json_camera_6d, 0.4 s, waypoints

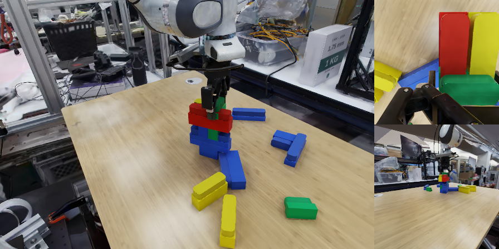R 85 -39 660, 6 83 55, 48 -51 71, 72. Camera 494, -6 -83 -55
{"arm": {"position": [0.085, -0.039, 0.660], "rotation": [-0.874, -0.221, 0.432, 0.481, -0.510, 0.713], "gripper": 0.072}}

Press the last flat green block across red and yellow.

{"arm": {"position": [0.085, -0.099, 0.634], "rotation": [-0.865, -0.212, 0.454, 0.495, -0.504, 0.708], "gripper": 0.087}}
